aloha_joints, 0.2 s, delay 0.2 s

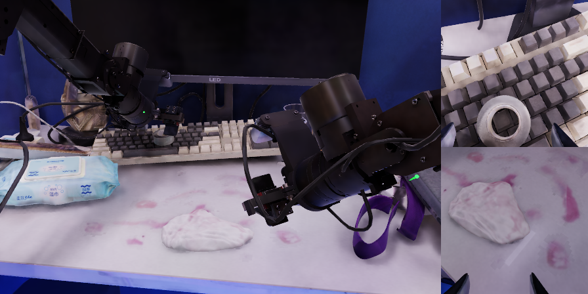R joints 48 66 29 0 4 1, 227 -52 106, 54 57 -62, 72 -69 0, 44. L joints -4 114 75 4 -2 2, 546 238 79, 78 -9 -62, -12 -99 0, 69. Camera -305 -116 400, 90 23 -37, 25 -97 0
[-0.074, 1.987, 1.302, 0.075, -0.028, 0.028, 0.78, 0.846, 1.151, 0.514, -0.002, 0.065, 0.025, 0.51]

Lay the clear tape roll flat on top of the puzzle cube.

[-0.070, 2.065, 1.345, 0.108, -0.023, 0.030, 0.40, 0.846, 1.151, 0.514, -0.002, 0.065, 0.025, 0.50]
